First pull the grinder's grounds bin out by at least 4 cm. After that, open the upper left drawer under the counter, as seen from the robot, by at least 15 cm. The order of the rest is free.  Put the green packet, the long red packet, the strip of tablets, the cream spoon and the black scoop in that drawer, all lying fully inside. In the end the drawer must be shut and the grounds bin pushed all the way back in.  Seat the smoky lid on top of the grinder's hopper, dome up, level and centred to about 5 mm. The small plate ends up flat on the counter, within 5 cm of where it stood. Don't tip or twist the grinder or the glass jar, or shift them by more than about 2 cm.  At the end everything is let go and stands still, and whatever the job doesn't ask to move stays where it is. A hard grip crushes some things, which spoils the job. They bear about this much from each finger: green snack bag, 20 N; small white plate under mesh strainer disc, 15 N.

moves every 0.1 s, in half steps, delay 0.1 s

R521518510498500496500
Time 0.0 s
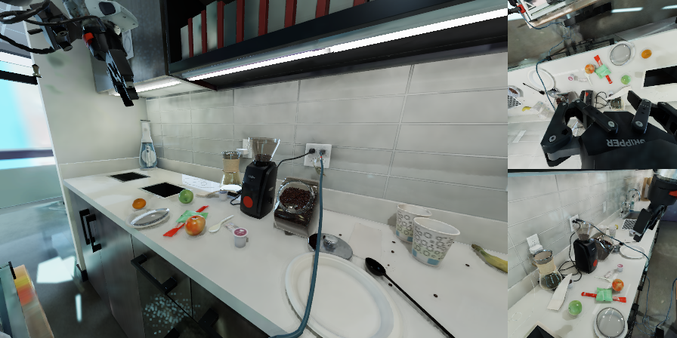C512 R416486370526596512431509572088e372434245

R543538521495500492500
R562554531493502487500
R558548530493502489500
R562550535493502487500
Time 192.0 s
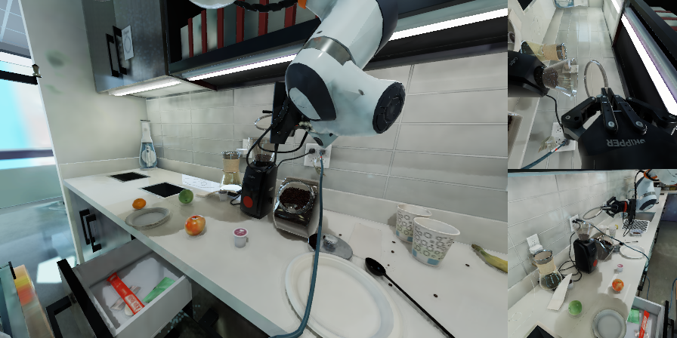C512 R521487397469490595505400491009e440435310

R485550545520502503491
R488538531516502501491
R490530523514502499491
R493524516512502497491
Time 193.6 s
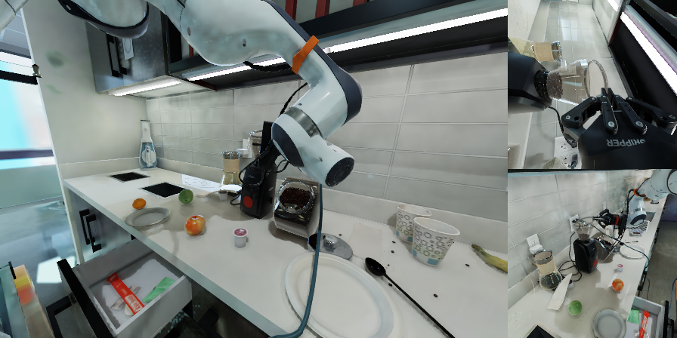C512 R517499407470477593507403479009e445443317

hold
hold
hold
hold
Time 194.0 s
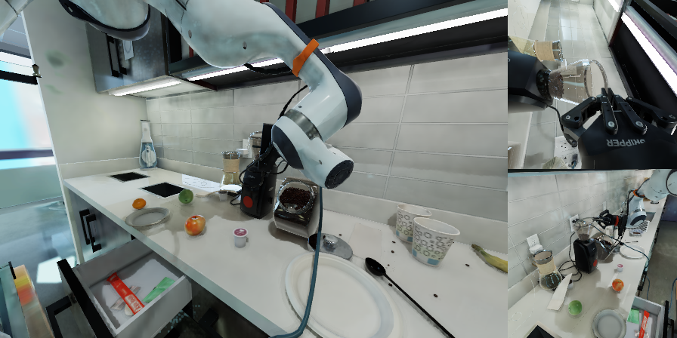C512 R517499407470477593507403478009e446443318

hold
R500504500
R500508500
R498512500
R498516500
R498510500496500500514
R500504500492500497507
R500496498486500497514
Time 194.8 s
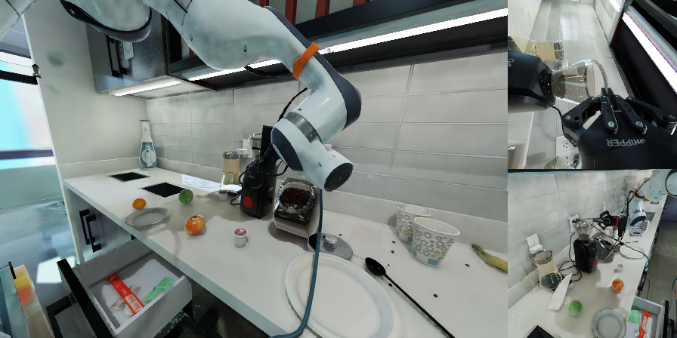C512 R517501407470477593507403478017e446444318

R500494498480500495506
R498494498471500492513
R496494498463498491507
R494490500457500491505
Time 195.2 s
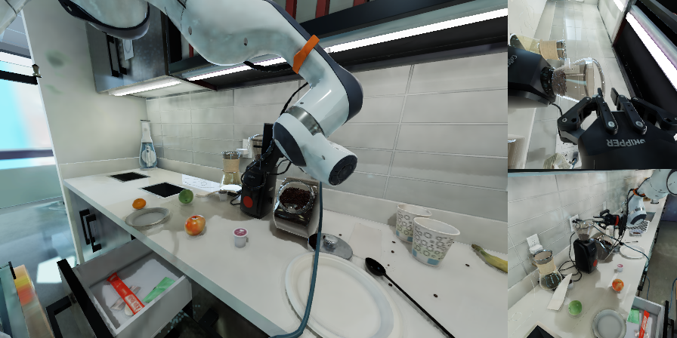C512 R518500407470485594503401485031e444442317

R494490498455500489500
R492492497451500488506
R494494494449502488507
R496498494447502488512
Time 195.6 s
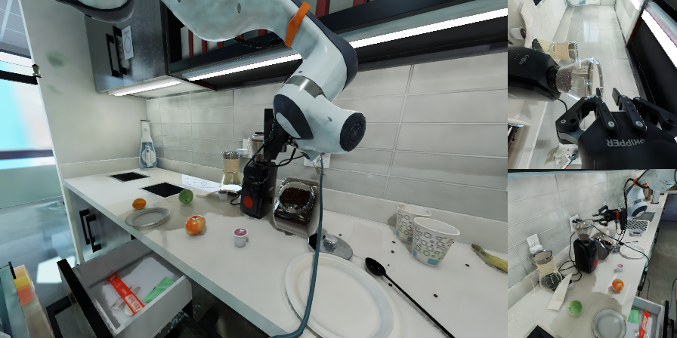C512 R518499407468506595497400505037e439437314

R496502494447504486506
R496510494451504486508
R499516492455504489500
R499528490463504491500
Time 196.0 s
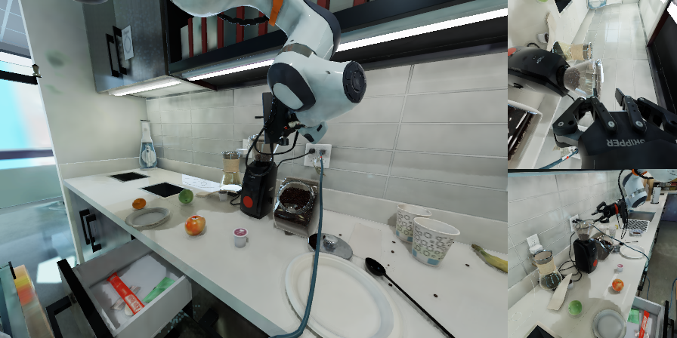C512 R517499408470528591490404526047e434433312

R501536488467504492500
R503542488470504494500
R503544488470504494500
R505536488476504494500
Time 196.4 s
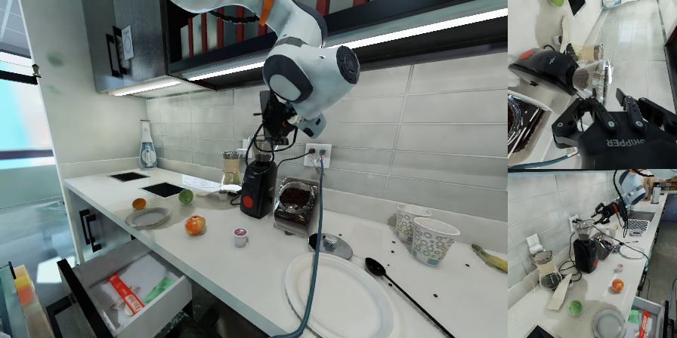C512 R517504408471540587487408537047e432432312

R505528490482504497500
R507524490486504497500
R507526488488504497500
R507528488488504497500
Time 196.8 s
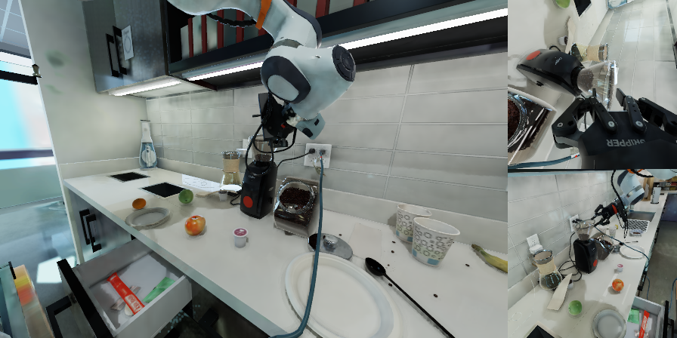C512 R517506408471542586486409540047e431432313

R507530488488504497500
R505526492490504497500
R502522496490502497500
R502518498490502497500
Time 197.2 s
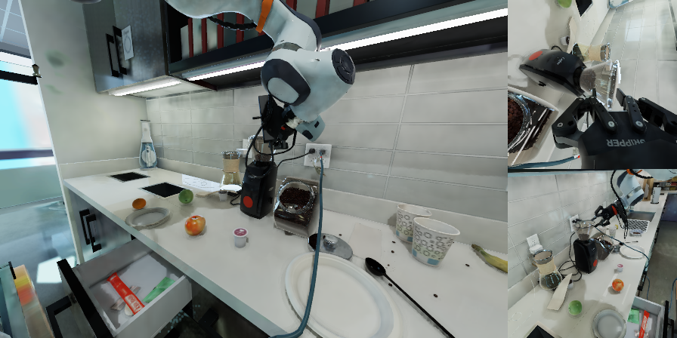C512 R517508408471543585486410541047e432433314

R502516502492502497500
R502514502492504497500
R504514502492504497500
R504512502492504497500
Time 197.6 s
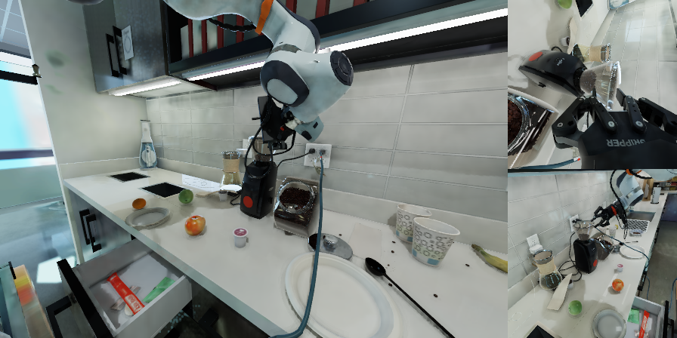C512 R516508409471544585486410541047e431433314

R506512502492504497500
R512512501492504497500
R520512501492504497500
R526514502492504497500
R530516502492504497500
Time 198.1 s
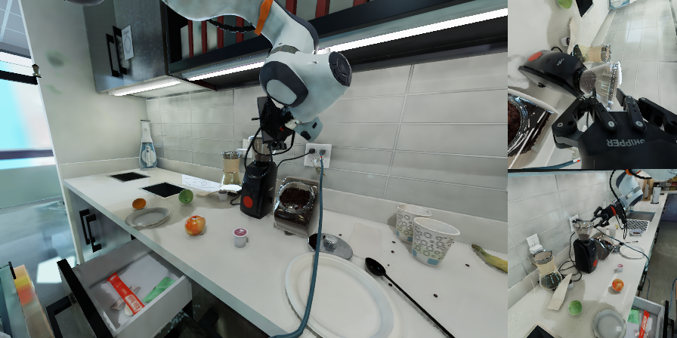C512 R516508410471544585485410541047e432433314

R528516500492506497500
R530516500494506500500
R532516502494506500500
R530516500494504500500
